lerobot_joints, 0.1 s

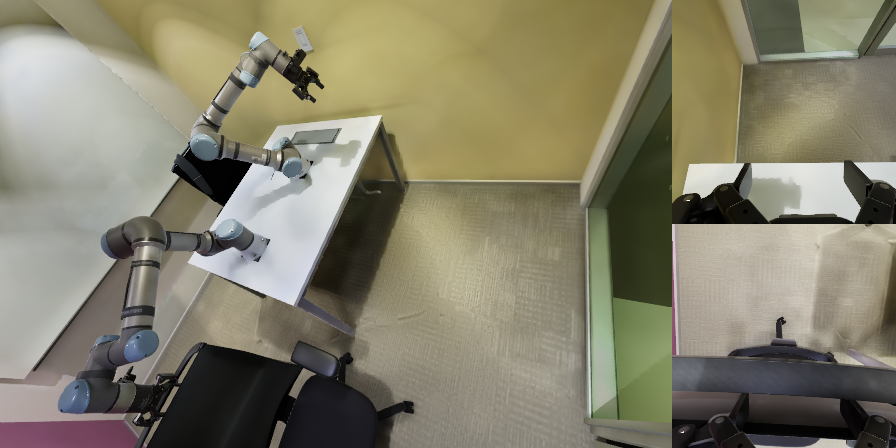R joints -147 -118 -73 -80 90 117, 255 -929 198, -1 1 -100, -9 100 1, 87. L joints -44 -53 -110 -85 70 42, 373 344 425, 49 2 -87, 1 -100 -1, 87. Camera 1159 -544 970, -56 37 -74, 82 38 -42
{"right_j1.pos": -147.2, "right_j2.pos": -118.0, "right_j3.pos": -72.6, "right_j4.pos": -79.7, "right_j5.pos": 90.0, "right_j6.pos": 116.9, "right_grip.pos": 99, "left_j1.pos": -43.6, "left_j2.pos": -52.7, "left_j3.pos": -110.1, "left_j4.pos": -85.2, "left_j5.pos": 70.1, "left_j6.pos": 41.6, "left_grip.pos": 100}

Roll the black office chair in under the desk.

{"right_j1.pos": -145.1, "right_j2.pos": -118.8, "right_j3.pos": -71.4, "right_j4.pos": -80.0, "right_j5.pos": 90.0, "right_j6.pos": 116.6, "right_grip.pos": 100, "left_j1.pos": -43.6, "left_j2.pos": -52.7, "left_j3.pos": -110.1, "left_j4.pos": -85.2, "left_j5.pos": 70.1, "left_j6.pos": 41.6, "left_grip.pos": 100}
